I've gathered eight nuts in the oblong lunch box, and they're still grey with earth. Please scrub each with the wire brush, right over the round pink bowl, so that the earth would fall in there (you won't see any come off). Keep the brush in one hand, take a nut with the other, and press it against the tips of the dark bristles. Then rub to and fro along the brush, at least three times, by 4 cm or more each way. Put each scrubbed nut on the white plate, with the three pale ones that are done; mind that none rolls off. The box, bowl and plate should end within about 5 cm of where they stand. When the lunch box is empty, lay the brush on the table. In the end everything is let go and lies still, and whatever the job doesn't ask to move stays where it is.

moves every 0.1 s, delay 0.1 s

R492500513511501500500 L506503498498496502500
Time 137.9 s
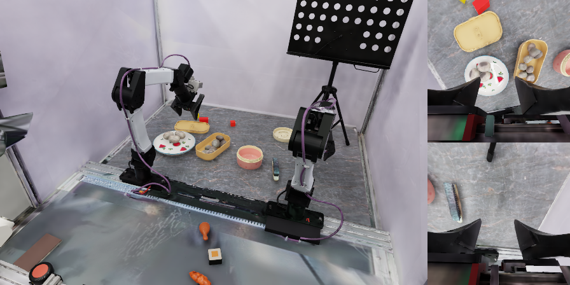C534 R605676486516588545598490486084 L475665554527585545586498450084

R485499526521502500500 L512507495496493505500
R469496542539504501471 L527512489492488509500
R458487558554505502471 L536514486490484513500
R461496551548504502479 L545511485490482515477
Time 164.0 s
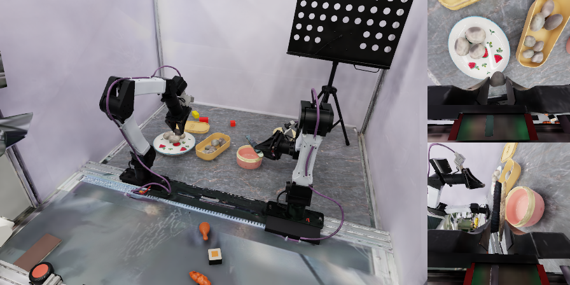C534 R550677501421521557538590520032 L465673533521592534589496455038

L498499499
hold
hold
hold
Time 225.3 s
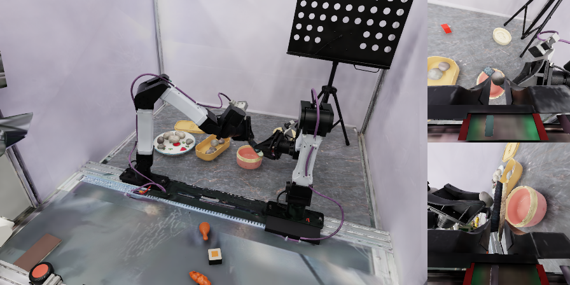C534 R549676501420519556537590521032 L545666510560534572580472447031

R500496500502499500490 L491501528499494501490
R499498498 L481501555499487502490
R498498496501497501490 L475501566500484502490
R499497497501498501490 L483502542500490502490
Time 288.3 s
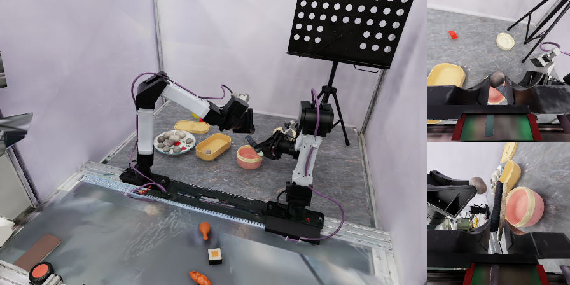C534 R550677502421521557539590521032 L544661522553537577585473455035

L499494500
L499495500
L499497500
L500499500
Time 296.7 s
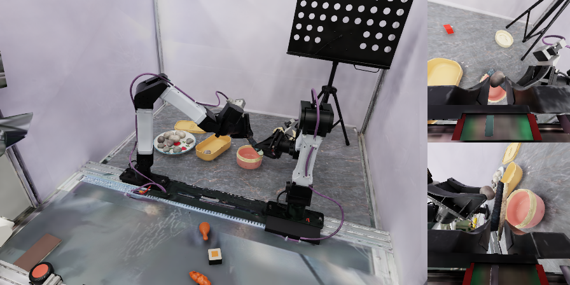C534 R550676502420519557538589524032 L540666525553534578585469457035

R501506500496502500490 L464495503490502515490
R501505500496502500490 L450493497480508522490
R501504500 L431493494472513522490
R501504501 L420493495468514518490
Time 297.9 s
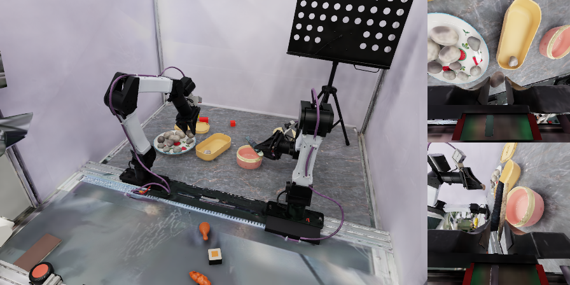C534 R550677501421521558538590520032 L472674530531593518589478459035

L470494511495505504490
L487492504498505502490
L496491496499505500490
L499490495499504499490
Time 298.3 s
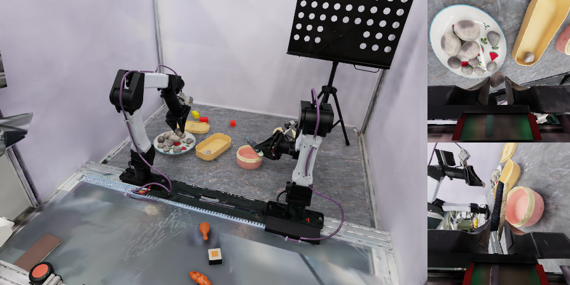C534 R550677501421521558538590520032 L465675534527595515589481459035

L499490495499504499490
L499490495498503499490
L500490496
L500493497
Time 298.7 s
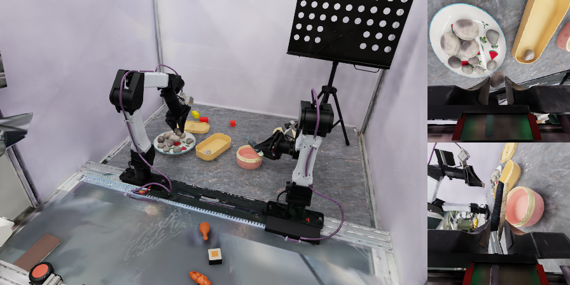C534 R550677501421521558539590520032 L465673533528595513588480456035

L499496498
L499499498
hold
hold
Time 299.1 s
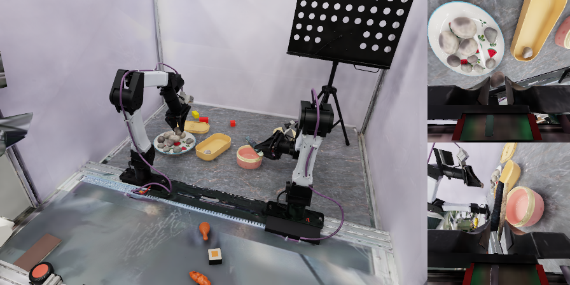C534 R550677501421521558539590520032 L465673532528595511587479456035

L500499502
L500499502
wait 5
L507506512504494502490
L513513523507488505490
L521525532510482508490
L526537537510479511490
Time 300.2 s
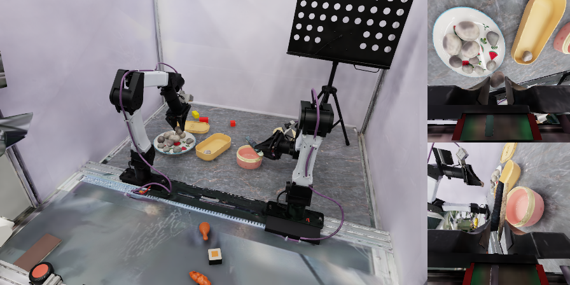C534 R550677501421521558539590520032 L467673536526595518590483461035

L523547527506486508490
L516550515503493505490
L506546504501497503490
L501541496499499503490
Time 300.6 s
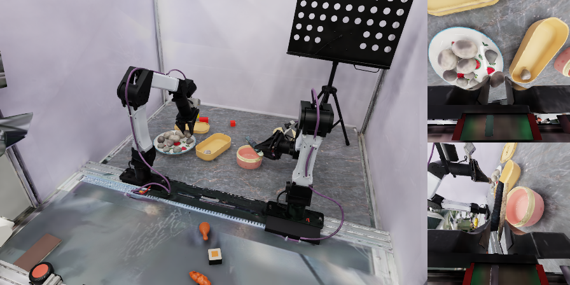C534 R550677501421521558539590520032 L474684542521595523594488467035

L498537494497499504490
L497536491496499504490
L497530491496499504490
L497524490496499504490
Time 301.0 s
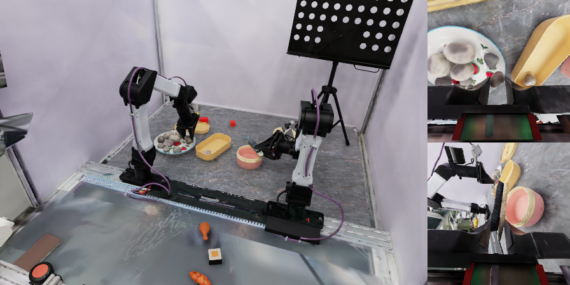C534 R550677501421521558539590520032 L474691541520595522594488467035

L497517492497499504490
L497515493498499504490
L497516492498499504490
L497516492497499504490
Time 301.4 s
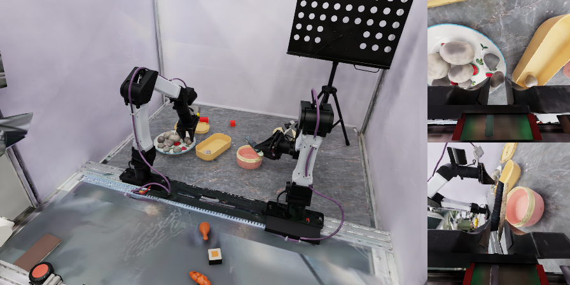C534 R550677501421521558539590520032 L475692541520595522594488467035

L497514492497499504490
L496510495498499503490
L497504498
L498501500
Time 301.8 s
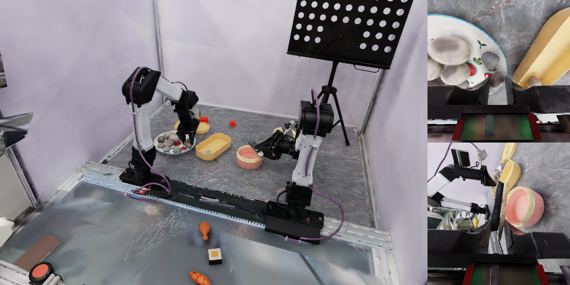C534 R550677501421521558539590520032 L474695539518597519594489468035

L498501500
hold
hold
hold
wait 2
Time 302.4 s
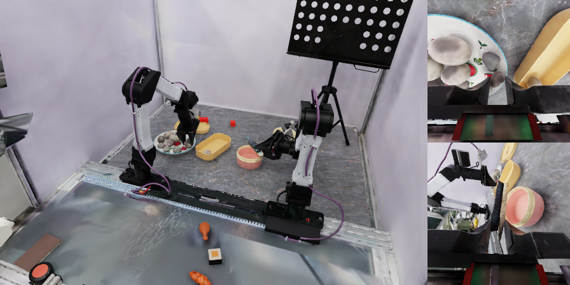C534 R550677501421521558539590520032 L474695540517596520594490468035

hold
L499499499500500500514
L499499499500500500508
L499498499500500500507
L501495500
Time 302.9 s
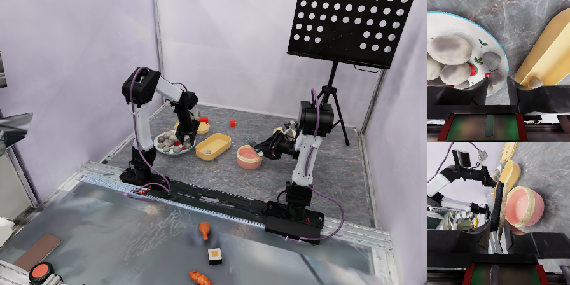C534 R550677501421521558539590520032 L473696539516597519595490469044

L498482497498501500500
L494471494496501502500
L488448483486496507500
L486427476478491510500
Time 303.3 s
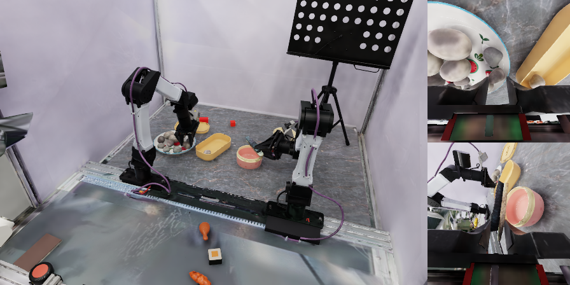C534 R550677501421521558539590520032 L471693536512598514595492469042

L513437471476483511513
L535463461474475512513
L552498449472476513509
L563516446472479511500
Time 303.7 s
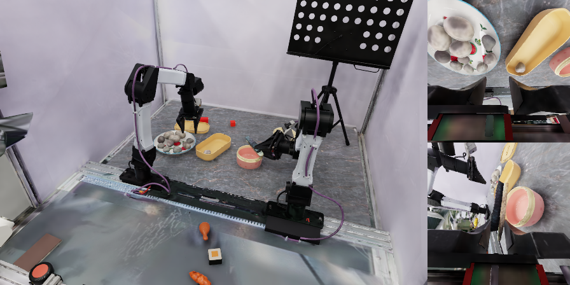C534 R550677501421521558539590520032 L481679532503600500599497484055

L555514462481485507500
L548507478489490502500
L531498490494494499500
L517494495496495498500
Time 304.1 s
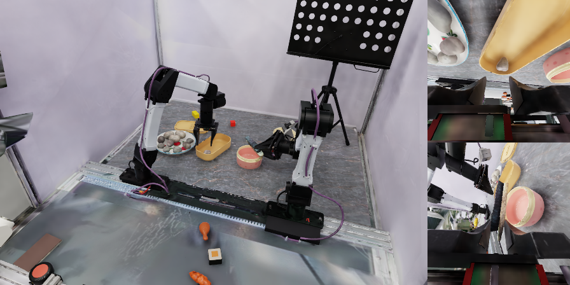C534 R550677501421521558539590520032 L495686522496599487600503491055

L509492497496496498500
L507492498496497498500
L506492498496497498500
L506492498496498498500
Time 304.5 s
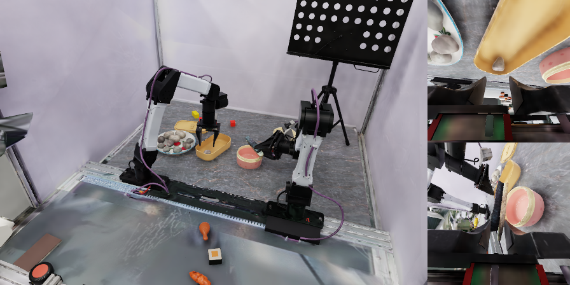C534 R550677501421521558539590520032 L496686522497599487600502493055

L505493498496498499500
L501496498497499500500
L499499497
L497500498
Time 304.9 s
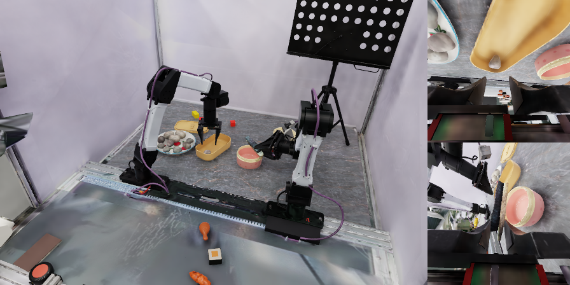C534 R550677501421521558539590520032 L498684522499599484600500494055

L498500500
hold
hold
hold
